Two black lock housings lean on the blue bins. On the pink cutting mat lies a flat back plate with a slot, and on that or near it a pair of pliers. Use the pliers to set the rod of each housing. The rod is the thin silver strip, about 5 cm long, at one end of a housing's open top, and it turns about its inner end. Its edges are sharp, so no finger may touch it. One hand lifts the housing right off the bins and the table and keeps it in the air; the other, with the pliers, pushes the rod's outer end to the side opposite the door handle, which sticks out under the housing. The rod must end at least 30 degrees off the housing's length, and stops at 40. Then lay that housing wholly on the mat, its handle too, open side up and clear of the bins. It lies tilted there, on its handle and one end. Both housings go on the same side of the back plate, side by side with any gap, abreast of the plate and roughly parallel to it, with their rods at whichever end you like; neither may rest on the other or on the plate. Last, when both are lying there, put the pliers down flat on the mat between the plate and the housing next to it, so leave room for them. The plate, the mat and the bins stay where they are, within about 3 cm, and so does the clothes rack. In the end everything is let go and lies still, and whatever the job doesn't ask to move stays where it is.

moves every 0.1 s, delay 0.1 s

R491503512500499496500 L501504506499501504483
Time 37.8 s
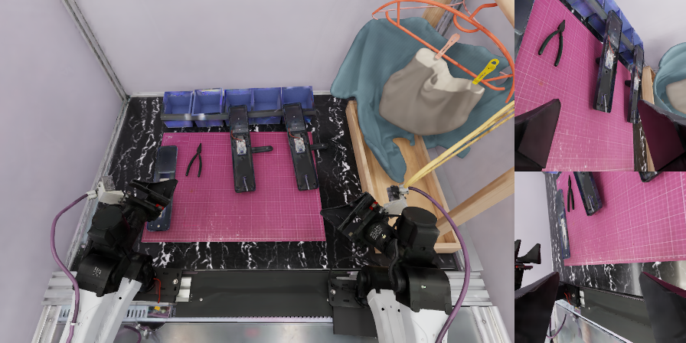C559 R543665316453544576560579491086 L434670339516521596558419508087

R483506524501499493500 L502508513499502507483
R476508536502498489500 L503511518499503511488
R486502539505505491500 L503506517502503510500
R492495549510511492500 L503500518505504511500
R489491550512509492500 L504496519507505511500
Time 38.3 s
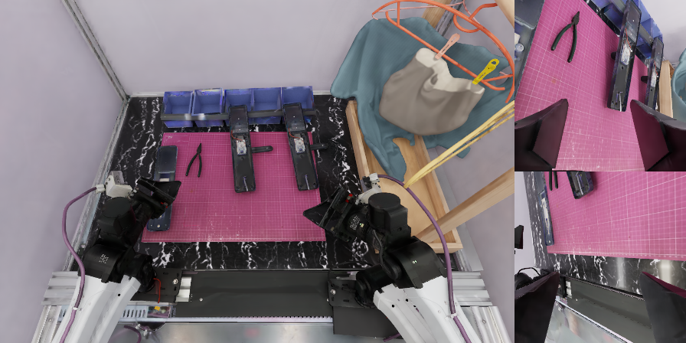C559 R534672320451556567570571492086 L434676343516530594564425514070

R481491551512505491500 L504498522506505513500
R483490542511503493500 L504498518505505511500
R482485544512503494500 L504497519506505511500
R480475547516502495500 L504495521508505512500
R473473552516500493500 L505497523507506513500
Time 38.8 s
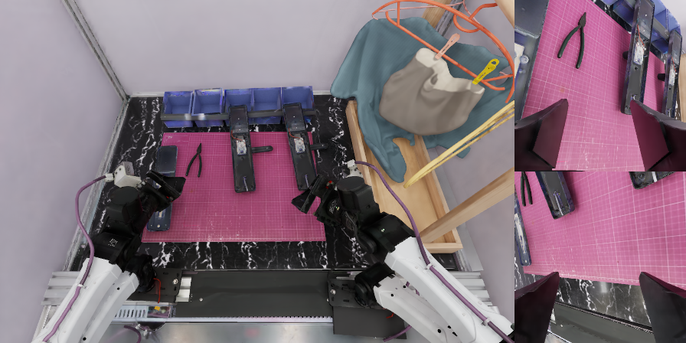C559 R529679332461563567579560489086 L435680349515534593574433512070

R477475545515500494500 L503498519506505511500
R477478544514499494500 L504496519507505511500
R477476545515499494500 L504494521508505511500
R472478550514498492500 L505495524508506513500
R476480542512499493500 L505495520506505511500
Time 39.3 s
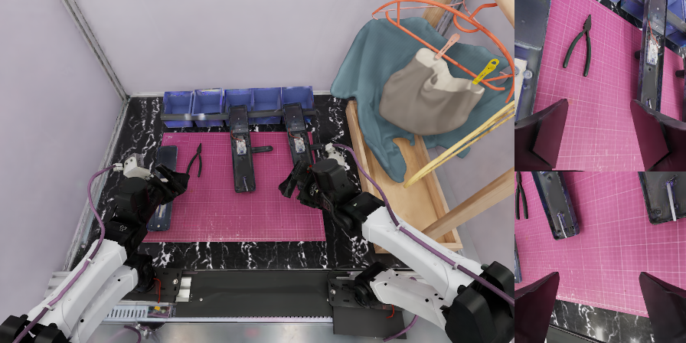C559 R521681344467565569586551493086 L436685355515538591582444510070

R476481542512498493500 L505491521507505511500
R476481543512499492500 L506484525510505511500
R471483549512498491500 L506485529510505512500
R476483540511498492500 L506482527510505510500
R477484539511498492500 L505478529511505510500
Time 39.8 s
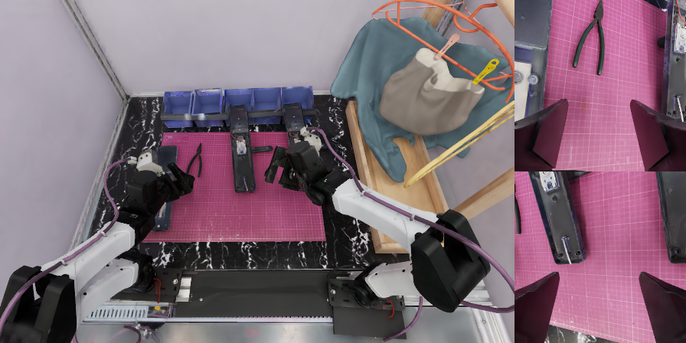C559 R512683357473567569592540498086 L437694359515547587589456509070

R477484541510498491500 L506476532512505511500
R472485547510498490500 L506481534510505513500
R477487539509498491500 L506483529509504511500
R479490535508498490500 L505483529509504511500
R480490535507498489500 L505483530510504511500
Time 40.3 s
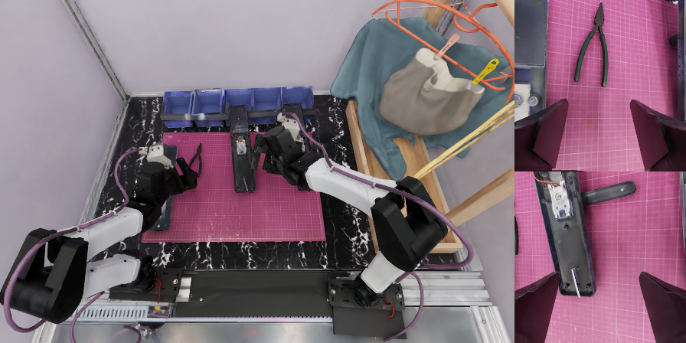C559 R503685370477566571595530502086 L437696365514549586594467504070

R475491542507498488500 L506486533509505512500
R480492534506499489500 L506485529509504510500
R482495531506499488500 L506484530509504511500
R482496531505499487500 L507484531509504511500
R478494537506498487500 L507486533508505512500
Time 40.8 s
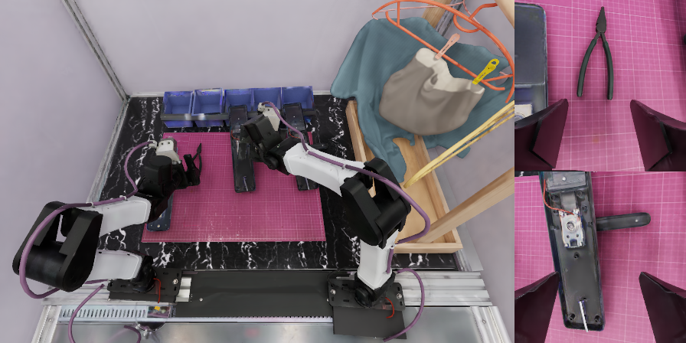C559 R495687382483566573598519506086 L438700371512551585598479499070

R482494532505498488500 L506487529507504510500
R487495525504499488500 L505486526508504510500
R490493520503499489500 L505485524508503509500
R489491520504499490500 L506485524508503508500
R491492517504499491500 L506485523507503507500
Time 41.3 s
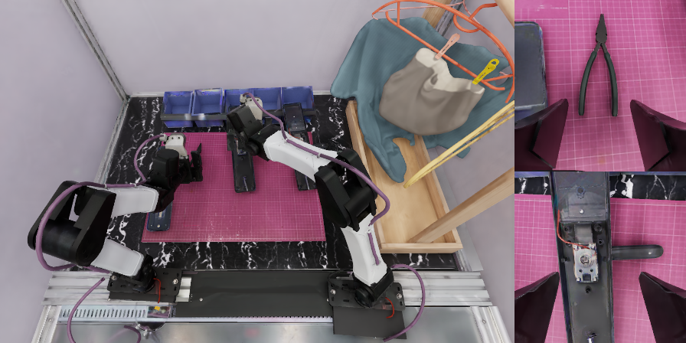C559 R487690394488566574599508509086 L439703376510553584599490495070

R494493514503499492500 L506483522507502506500
R495492512503500493500 L505483520507502505500
R495490511503500494500 L506483518507502504500
R495489510504500495500 L505485517507502504500
R495489509504500495500 L505485517507502504500
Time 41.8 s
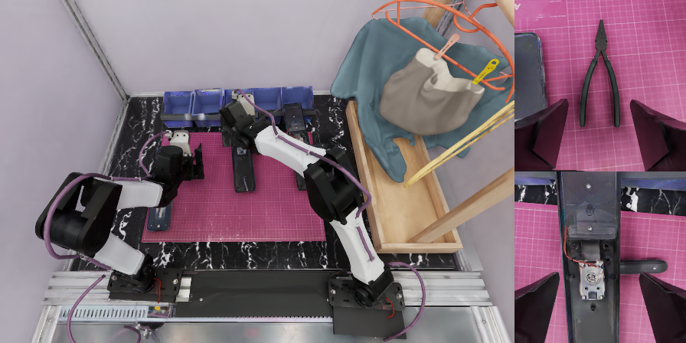C559 R484691398491567574599502510086 L439704379508553584600496493070

R495490509504500495500 L506484518507502503500
R496489508504500496500 L506482517507502502500
R497489506503500496500 L506481516507501502500
R499488504503500497500 L506481515507501501500
R499486504504500497500 L505482514507501501500
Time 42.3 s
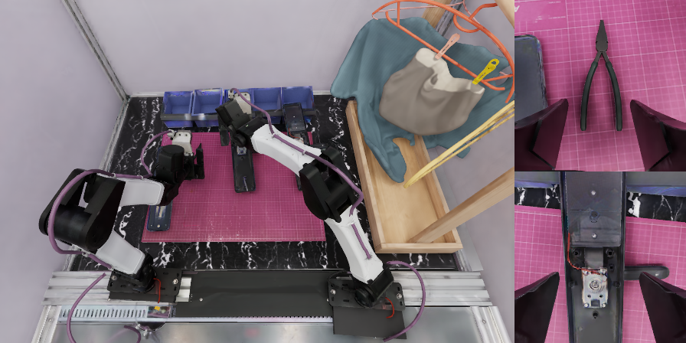C559 R483692400492567574599499511086 L439704380508554584600498492070

R500487503504500498500 L505483513507501501500
R500487503504501498500 L505484512506501501500
R499487503503501499500 L503488508505500500500
R498488502 L501494504
R499492502 L499498501
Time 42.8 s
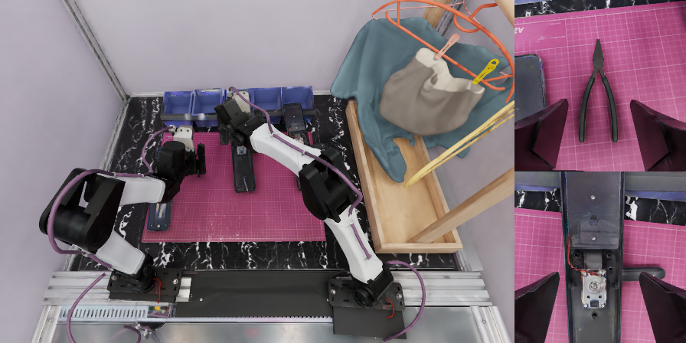C559 R482690401494566575599497511086 L441700384508549587600499491070

hold
R502503499 L499502498
R501502499 L500502498
R501502499 L500502498
R501502500 L500502498
R501502500 L500502498
R501502500 L500502498
R500502500 L500502498
R501502500 L500502498
R500502499 L500502498
L500502498
L499502498
L499502498
L499502498
L499502498
L499502499
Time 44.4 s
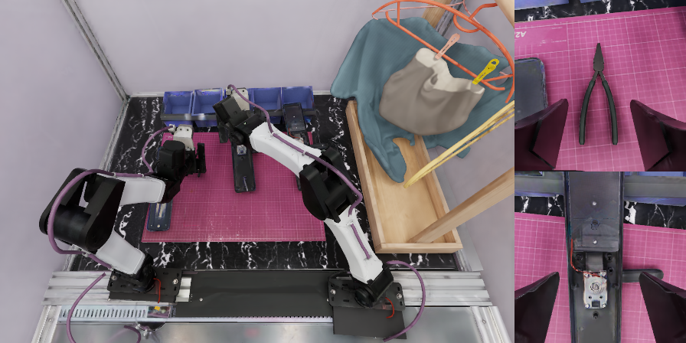C559 R482688401494565576599497510086 L441699384508548587600499491070

L499502499
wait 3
R498510507498500501500 L500509503
R497519512497500501500 L500517505
R496522513496500501500 L500519506
R496524512496499501500 L500519504
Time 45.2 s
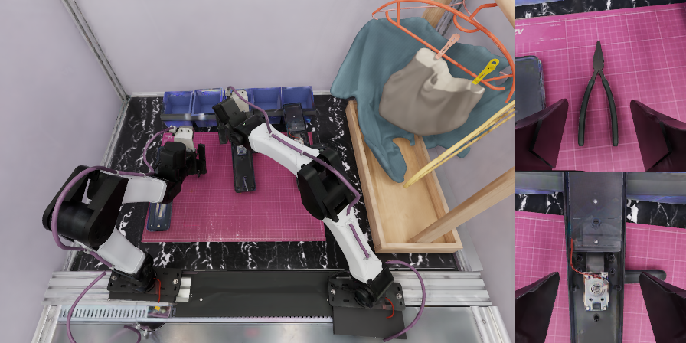C559 R481692402494566575599496511086 L441703384508549587600500491070

R499518510 L500511505
R499510511 L501506506504500499500
R498506511 L500506506503500499500
R496502511502500503500 L500504504
R495501511503500503500 L499503504
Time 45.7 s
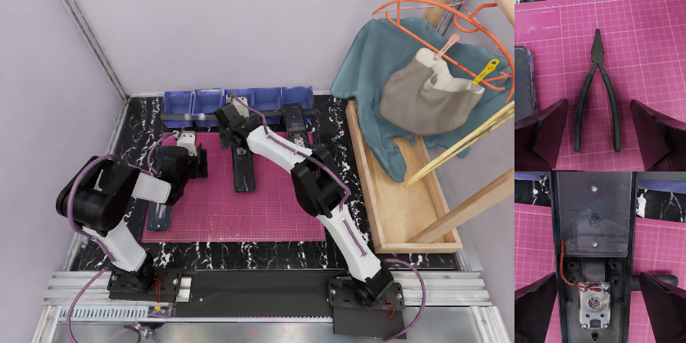C559 R482701403496570571599495511086 L441708384508549587600500491070

R495501511503500503500 L500503503
R495502512503500503500 L499506503
R496504512503500503500 L499508502
R496505512502500503500 L499507502
R497501511502500503500 L500504502
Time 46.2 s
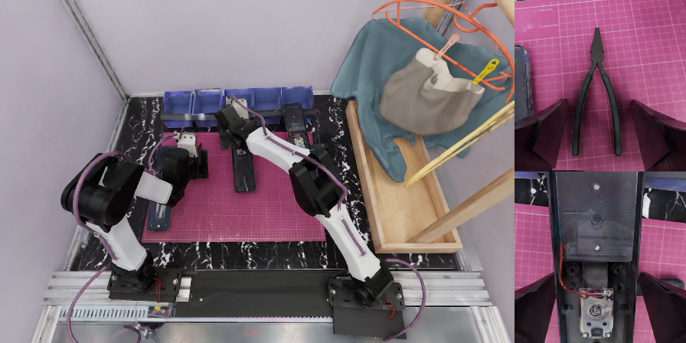C559 R482703404496570572599495511086 L441710385508548587600500491070

R497498510502500503500 L499503502
R497495510503500503500 L499503501
R496493510503500504500 L498503500
R496493510503500503500 L499503500
R497494509503500503500 L499503499
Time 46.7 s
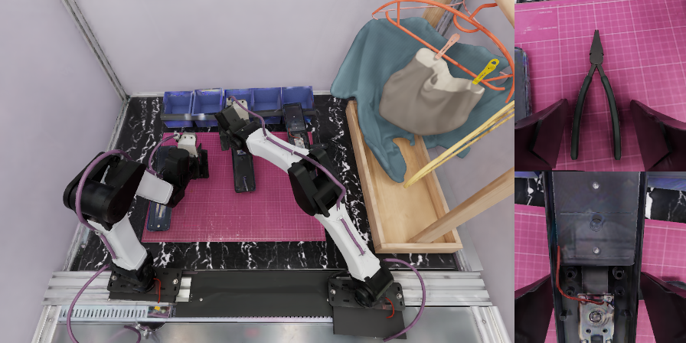C559 R482705404495570572599496511086 L441710386508547588600499491070

R497495507 L500503499
R498498503 L500503499
L500503499
L499503499
L499503498
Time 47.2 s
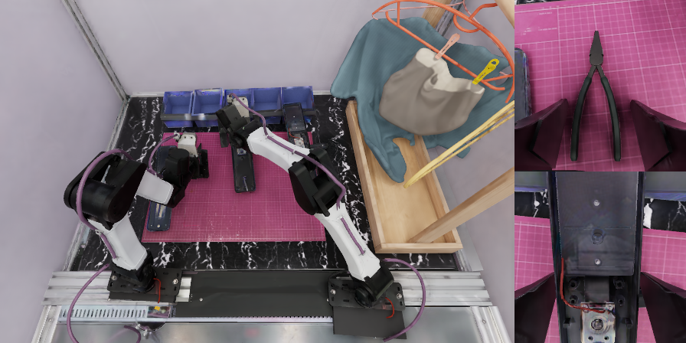C559 R481703407494568573599498510086 L441710386508547588600499491070

L499503498
L499503498
L499503498
L499503499
L499503498
L500502499
L499502499
L499502498
L499502499
L500502499
L500502499
L499502499
L499502499
L500502499
R501501499499500500460 L500502499499500501460
R501501499499500500460 L500502499499500501460
R501501499499500500460 L500502499499500501460
R501501499499500499460 L500502499499500501460
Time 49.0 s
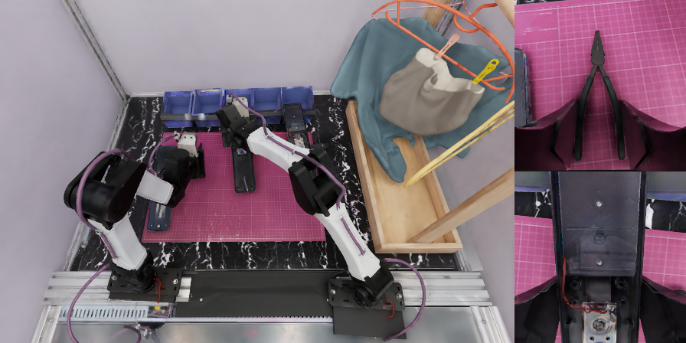C559 R481703407493568573599498511070 L441710386508547588600499491046

R501500499499500499460 L500502499499500501460
R501501499499500499460 L500502499499500501460
R502482495 L502483488498502502490
R502464490 L505464477498504503490
R506453485500503499490 L512452460497510506490
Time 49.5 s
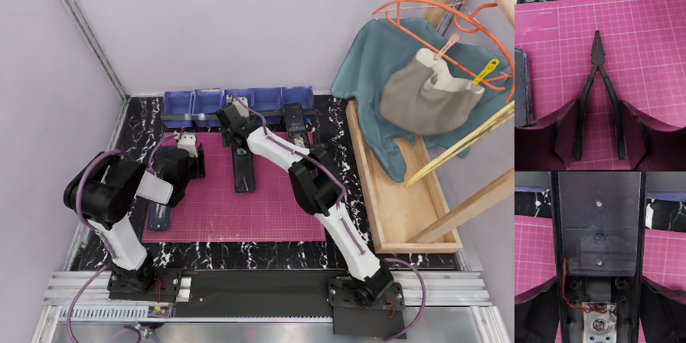C559 R481703406494568573599498511070 L441710384508549587600500491047

R509442483502505500490 L520444451499514507490
R511439484506509502490 L527448454502517506490
R513436483508511502490 L525460457501516506490
R514433486511513503490 L520471460499515507490
R511432493513512504490 L515479470500511505490
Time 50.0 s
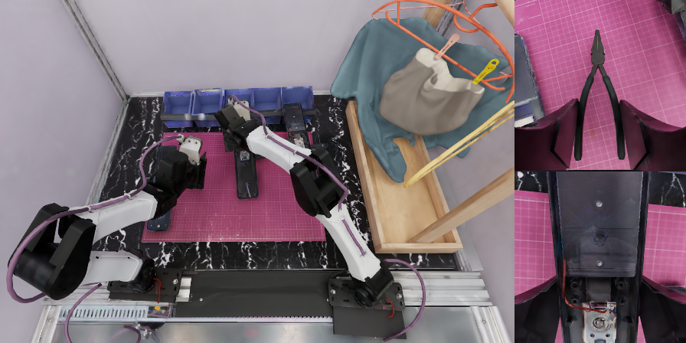C559 R484704399500575567599493508070 L447696366518556581596507474047

R511430498516514506490 L516475472502511504490
R508428505518513507490 L513474487505506501490
R505428508518511507490 L511474497508504499490
R502428512519509507490 L508474509510500497490
R500427513519507507490 L507472514511499496490
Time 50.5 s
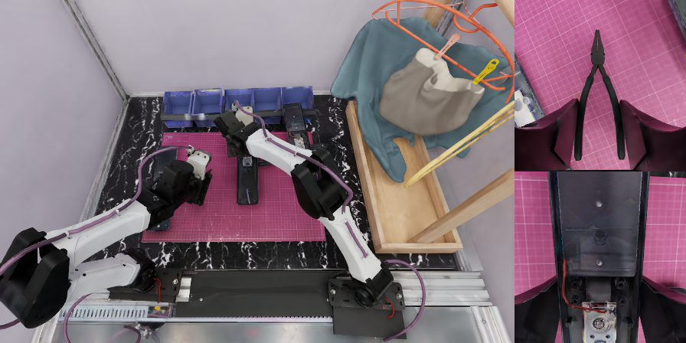C559 R488704394506576565600490501070 L449696354522566572591512461047

R500428513518507507490 L509470516512499495490
R500428514518506507490 L510469517513499494490
R500428514518506507490 L511469517513499494490
R499429514517505507490 L511471517512500494490
R499430515517504507490 L510476515510500494490
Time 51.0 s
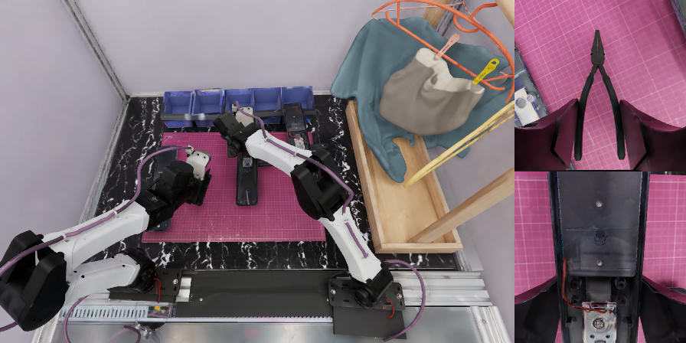C559 R488703393509575566599490499070 L449694354521564574592513462047

R503435511517507507490 L512478499506504497490
R508446505515511506490 L515480481502508501490
R508461502512510505490 L513485475499509503490
R509479496509511503490 L511489467495510506490
R510492492506511502490 L506496462492509510490
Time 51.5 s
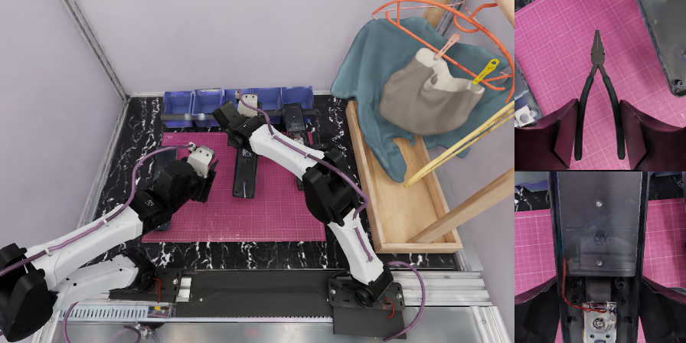C559 R490687395512565575599494489070 L456683353530555578589513456047

R513498489505513502490 L507499455490511513490
R510494491505511502490 L503502461491508511490
R513487492506512502490 L501502463491507511490
R515482492507513502490 L499505465491505511490
R517481492508513501490 L501504464491505511490
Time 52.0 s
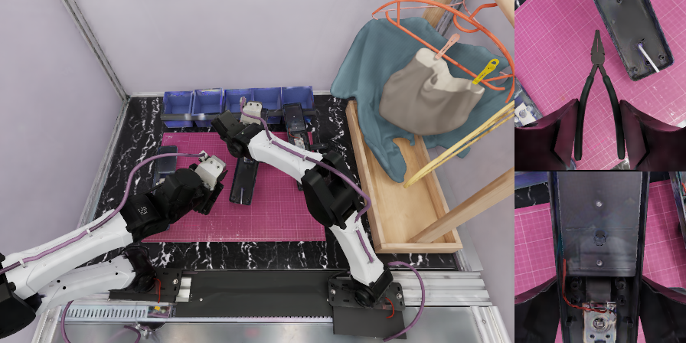C559 R493690390520564575597495478070 L463677340537560571580519442047

R518483491507512500490 L500503469492504509490
R516487493505510499490 L495506477493501508490
R516491492504510498490 L495510483493499508490
R516493492503510497490 L497512486494499507490
R517494491503509497490 L500512488494499506490
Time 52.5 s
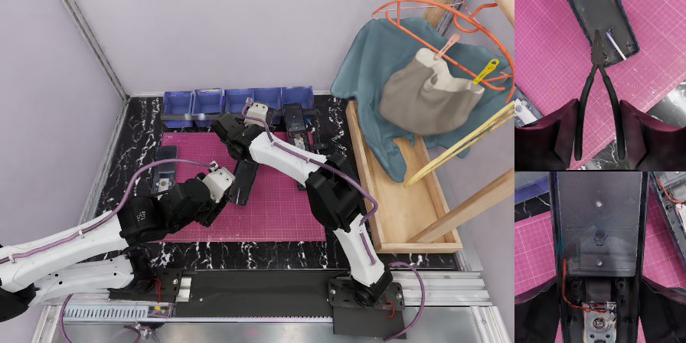C559 R496687388526560576595500467070 L467674331540564565573521435047

R517493491503509496490 L500513490495499506490
R517493491503508496490 L500513491495499506490
R517492492503508496490 L500512492495499506490
R518491492503508496490 L500511492496499506490
R518491493502508495490 L499511493496498505490
